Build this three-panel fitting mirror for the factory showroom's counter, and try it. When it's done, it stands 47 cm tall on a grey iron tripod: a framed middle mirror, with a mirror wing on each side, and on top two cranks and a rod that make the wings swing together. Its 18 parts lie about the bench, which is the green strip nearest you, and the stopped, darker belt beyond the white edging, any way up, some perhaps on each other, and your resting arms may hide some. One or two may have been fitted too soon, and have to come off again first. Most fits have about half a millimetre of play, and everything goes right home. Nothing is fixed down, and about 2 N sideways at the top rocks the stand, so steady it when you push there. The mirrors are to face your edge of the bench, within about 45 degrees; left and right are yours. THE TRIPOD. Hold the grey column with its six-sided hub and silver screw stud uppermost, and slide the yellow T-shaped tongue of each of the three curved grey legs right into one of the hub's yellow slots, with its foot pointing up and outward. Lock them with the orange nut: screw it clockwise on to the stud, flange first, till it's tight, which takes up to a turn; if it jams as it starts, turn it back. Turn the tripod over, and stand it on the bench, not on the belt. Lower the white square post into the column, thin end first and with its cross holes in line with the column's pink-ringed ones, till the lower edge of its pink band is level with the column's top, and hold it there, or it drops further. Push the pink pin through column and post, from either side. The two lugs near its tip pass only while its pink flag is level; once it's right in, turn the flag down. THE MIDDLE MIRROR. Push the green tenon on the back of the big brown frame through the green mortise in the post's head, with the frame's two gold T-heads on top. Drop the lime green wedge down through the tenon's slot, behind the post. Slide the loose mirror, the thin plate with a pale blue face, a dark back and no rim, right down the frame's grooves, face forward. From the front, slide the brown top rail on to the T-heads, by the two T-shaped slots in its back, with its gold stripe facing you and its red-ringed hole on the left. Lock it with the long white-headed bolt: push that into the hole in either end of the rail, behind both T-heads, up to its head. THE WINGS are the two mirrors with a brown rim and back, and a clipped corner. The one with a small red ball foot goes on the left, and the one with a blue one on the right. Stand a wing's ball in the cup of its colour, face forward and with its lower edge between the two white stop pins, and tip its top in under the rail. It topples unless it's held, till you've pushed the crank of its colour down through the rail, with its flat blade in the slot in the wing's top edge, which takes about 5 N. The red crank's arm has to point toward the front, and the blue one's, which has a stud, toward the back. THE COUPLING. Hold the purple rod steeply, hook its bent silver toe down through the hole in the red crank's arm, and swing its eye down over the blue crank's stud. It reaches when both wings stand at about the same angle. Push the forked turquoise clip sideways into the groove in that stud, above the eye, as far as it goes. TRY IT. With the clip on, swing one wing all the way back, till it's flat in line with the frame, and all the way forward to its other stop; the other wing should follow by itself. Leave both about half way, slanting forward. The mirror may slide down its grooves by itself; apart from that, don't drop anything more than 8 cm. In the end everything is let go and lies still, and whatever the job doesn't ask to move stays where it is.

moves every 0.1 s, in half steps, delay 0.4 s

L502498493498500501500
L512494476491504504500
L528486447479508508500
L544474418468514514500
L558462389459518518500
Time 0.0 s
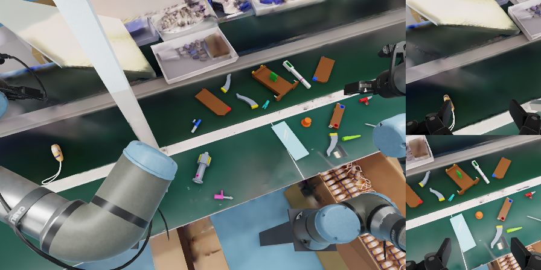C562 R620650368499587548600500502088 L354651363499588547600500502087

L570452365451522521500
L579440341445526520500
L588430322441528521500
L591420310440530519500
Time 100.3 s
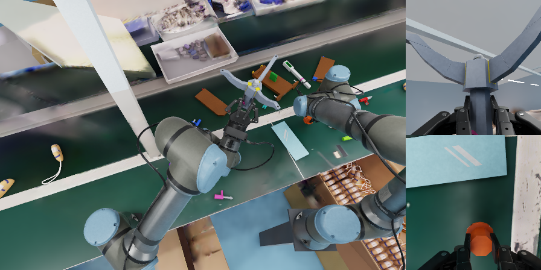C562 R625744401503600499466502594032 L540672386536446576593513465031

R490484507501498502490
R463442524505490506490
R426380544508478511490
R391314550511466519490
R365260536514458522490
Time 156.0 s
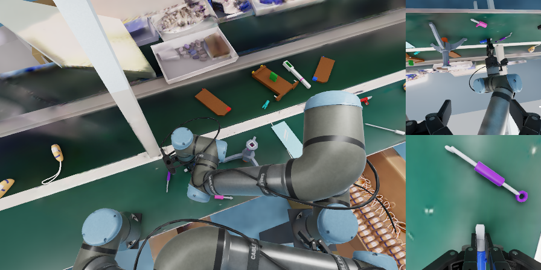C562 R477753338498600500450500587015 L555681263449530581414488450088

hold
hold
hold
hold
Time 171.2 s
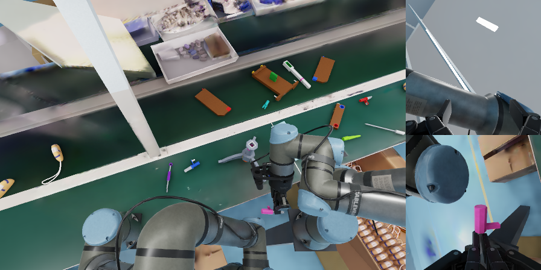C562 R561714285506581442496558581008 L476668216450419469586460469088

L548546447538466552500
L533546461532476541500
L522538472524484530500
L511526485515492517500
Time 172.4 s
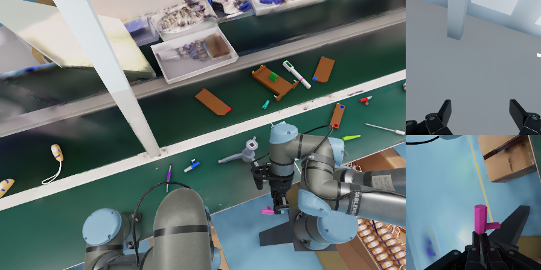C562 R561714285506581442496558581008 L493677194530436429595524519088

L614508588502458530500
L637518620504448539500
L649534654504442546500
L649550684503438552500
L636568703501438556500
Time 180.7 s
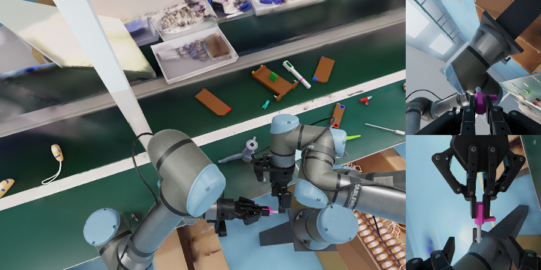C562 R561708289506581442497559581087 L554713285600509497495571571018

hold
R491496511501500502500
R466482545504498509500
R429464596509494519500
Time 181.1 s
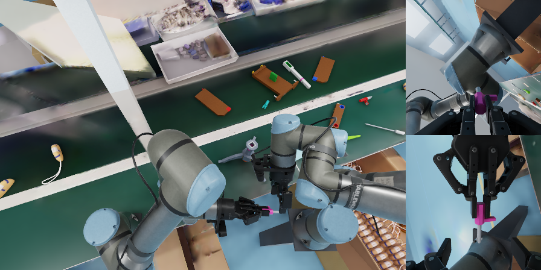C562 R561707289505581442496558581088 L554713285600509497495571571018

R400452652516490525500
R389452704520488527500
R393460751526486528500
R412474787527486527500
R442492804529484523500
R477510799529486519500
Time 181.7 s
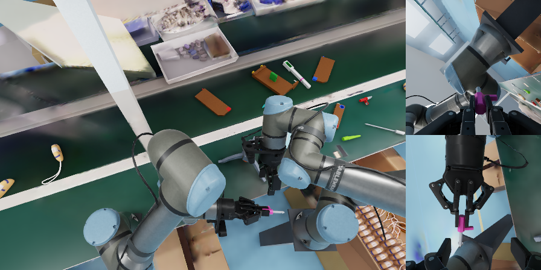C562 R546700313497586449484550585088 L554713285600509497495571571018

R506522766527486513500
R523526711520490507500
R522520635512494503500
R513510562506498501500
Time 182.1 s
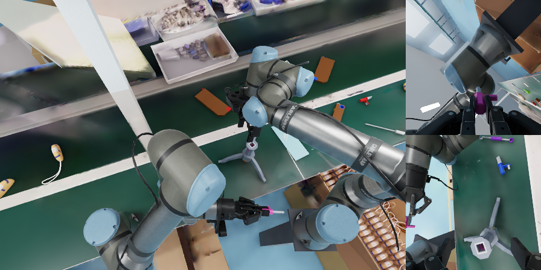C562 R533697365487592464470531590088 L554713285600509497495571571018

R503502515
hold
hold
hold
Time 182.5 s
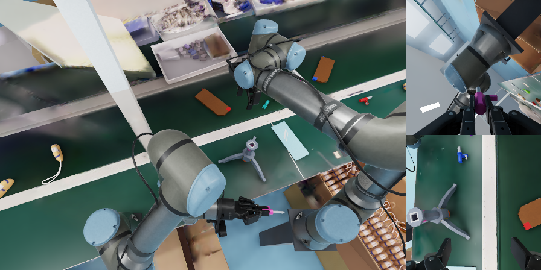C562 R537701394486595472465521591088 L554713285600509497495571571018

R503502520501498502500
R519512573507496502500
R548532651514492502500
R588556723521488502500
R635582770524484500500
R603560685517490500500
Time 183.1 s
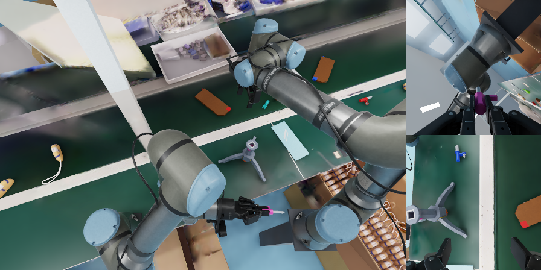C562 R538701398485595473463520591088 L554713285600509497495571571018

R637576687518490497500
R682594699520488493500
R668586680517488493500
R684594651513488491500
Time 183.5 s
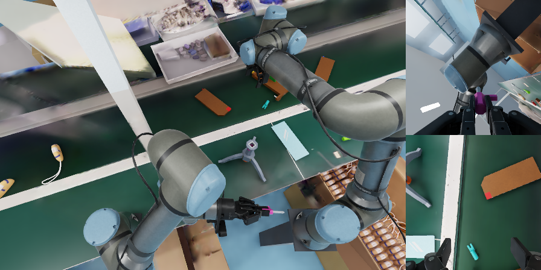C562 R557713439487598485456508590088 L554713285600509497495571571018

R705602635513488491500
R686590619511492492500
R666582582509492491500
R644570561506494491500
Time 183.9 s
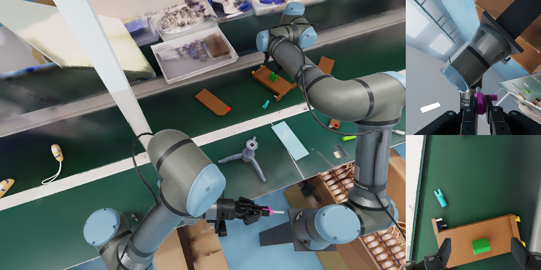C562 R582726466491599493451501587088 L554713285600509497495571571018

R651572561506492491500
R569536524
R516510505
hold
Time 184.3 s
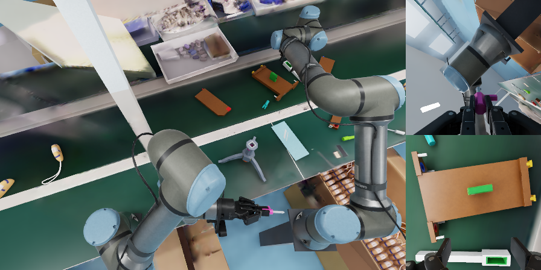C562 R617743487497600500445498584088 L554713285600509497495571571018

hold
hold
hold
R500500500502458499500
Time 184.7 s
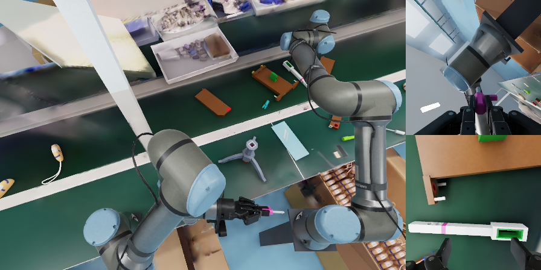C562 R626747490499600501444499583088 L554713285600509497495571571018

R500500500502414499500
R500500500502380499500
R500494500502378499500
R500494500502380499500
R502492499502380499500
R501492502502380499500
R501492502502378499500
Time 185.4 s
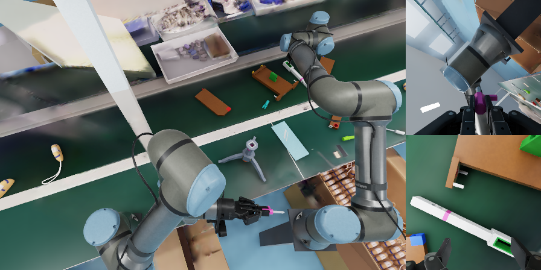C562 R626748490499600501407499536088 L554713285600509497495571571018

R501494502502422499500
R501494502503466500500
hold
R500494500
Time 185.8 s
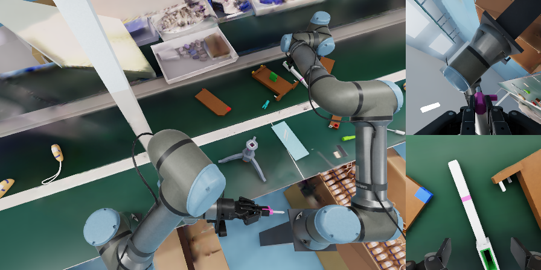C562 R626748489499600500408500462088 L554713285600509497495571571018

R500494500
R500494500
R500496500
hold
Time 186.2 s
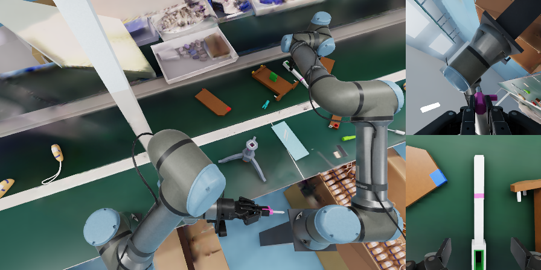C562 R626748490499600501414500448088 L554713285600509497495571571018

hold
hold
hold
R501512502500500500460
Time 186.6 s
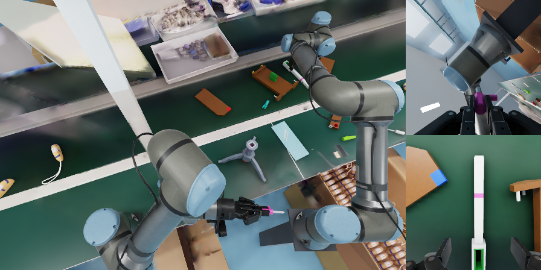C562 R626747490499600502414500448088 L554713285600509497495571571018

R501524502499500498460
R501528502499500498460
R502534499499500498467
R498532501500500500484
R499536498500500500491
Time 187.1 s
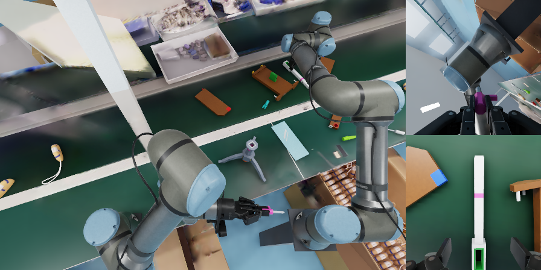C562 R626748490499600502414500448071 L554713285600509497495571571018

R499532498
R499530498
R499528498
R499522498497500500462
